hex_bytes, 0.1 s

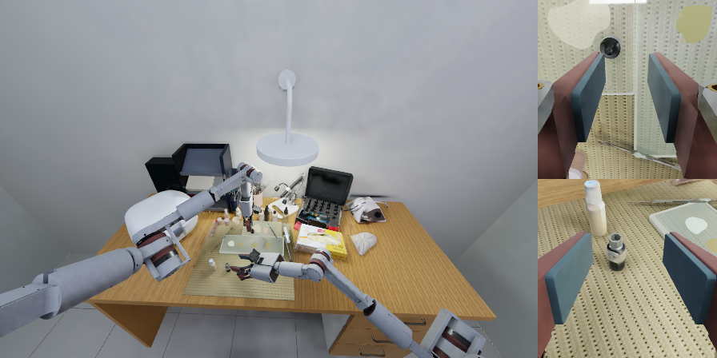R -124 652 388, -76 50 40, 46 0 89, 46. L -95 664 573, 0 100 0, -7 1 -100, 28. Base. Camera 734, -1 57 82, 100 1 0

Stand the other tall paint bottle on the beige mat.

81C82D7C880080080062E7F980A7C180E806828A26800800800
